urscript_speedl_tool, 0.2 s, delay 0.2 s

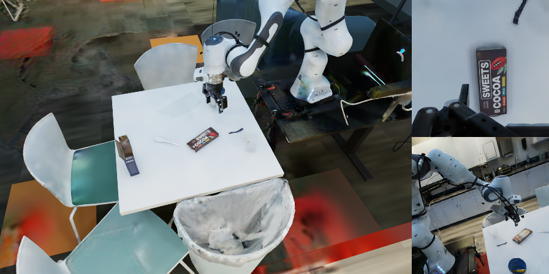R 46 869 897, 4 100 -2, 62 -4 -79, 88. Camera 1058, 0 77 64, 100 0 0

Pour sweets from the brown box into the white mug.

speedl(in_tool([-0.038, 0.006, 0.036, 0.02, 0.01, -0.04]), a=5)
rq_move(0)
